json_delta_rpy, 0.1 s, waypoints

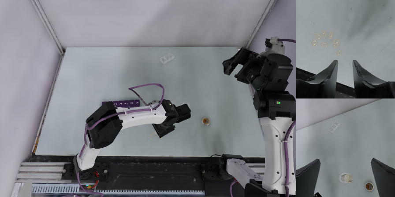R 303 -293 382, 95 5 -32, -8 -92 -37, 85. L 176 -41 47, 26 13 -96, 51 -86 2, 24. Camera -177 14 963, 51 2 -86, 1 -100 -1

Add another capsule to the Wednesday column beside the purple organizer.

{"right": {"position": {"x": 0.0, "y": -0.1, "z": 0.1}}, "left": {"position": {"x": -2.4, "y": 8.0, "z": -3.9}, "rotation": {"roll": 2.1, "pitch": 0.2, "yaw": -0.4}, "grip": 0.29}}
